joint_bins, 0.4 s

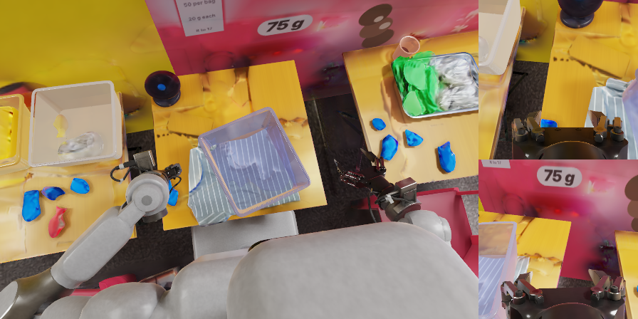R joints -125 68 70 136 30 -27 -25, 295 -331 262, 78 19 -59, 25 -97 1, 88. L joints 54 -32 4 -133 -114 28 -81, 354 238 185, 41 6 -91, 14 -99 0, 74. Camera 127 26 1129, 23 -3 -97, -15 -99 0

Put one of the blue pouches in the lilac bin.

128 128 128 128 128 128 128 255 142 134 142 131 142 96 135 212
